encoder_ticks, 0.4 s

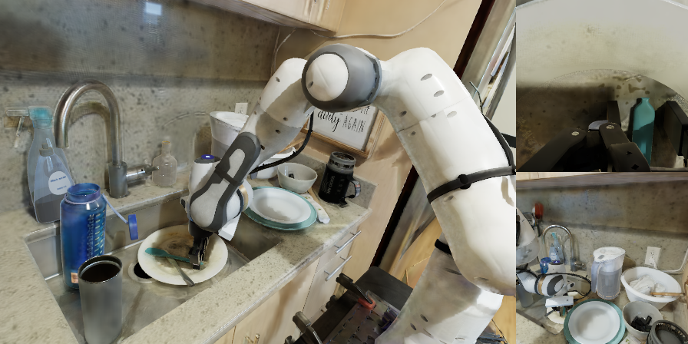R joints 6 47 2 -113 -6 159 -24, 571 86 22, -2 -2 -100, -60 80 -1, 37. Camera 39 533 652, 58 -71 -40, -71 -68 17
2122,2581,2067,757,1978,3855,1776,37

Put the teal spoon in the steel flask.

2114,2581,2074,759,1981,3843,1770,0
